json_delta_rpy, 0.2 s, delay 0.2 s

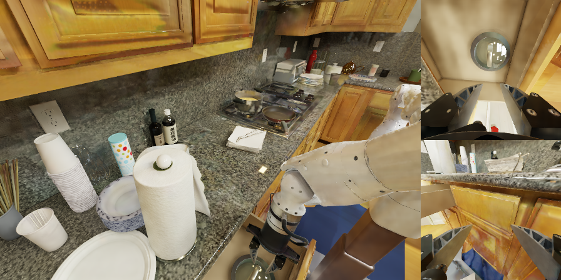R 265 -198 -91, 81 48 -33, 51 -86 1, 78. L 298 412 -25, 4 34 -94, -100 2 -4, 36. Camera 290 682 580, 48 -67 -57, -81 -58 0

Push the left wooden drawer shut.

{"left": {"position": {"x": -21.7, "y": 6.0, "z": 1.8}, "rotation": {"roll": -9.0, "pitch": -3.5, "yaw": 7.6}, "grip": 0.31}}
